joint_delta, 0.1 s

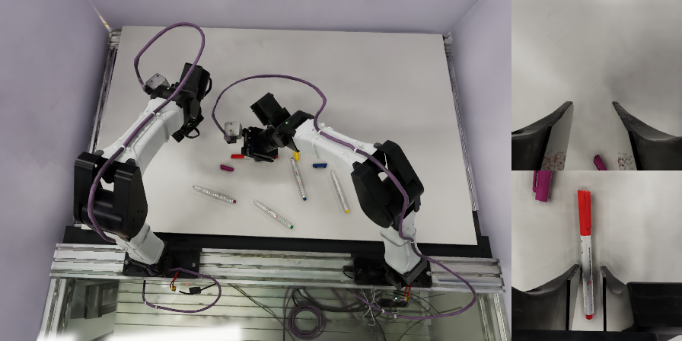R joints 43 126 90 -30 -25 -42, 318 62 18, -1 56 -83, 100 1 -1, 21. L joints -14 104 75 -48 -31 -61, 366 273 86, 31 44 -84, 78 -63 -4, 44. Camera 3 47 880, 29 2 -96, 4 -100 -1

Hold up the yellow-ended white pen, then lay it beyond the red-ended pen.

R498470541434498503501 L501500503498501499501
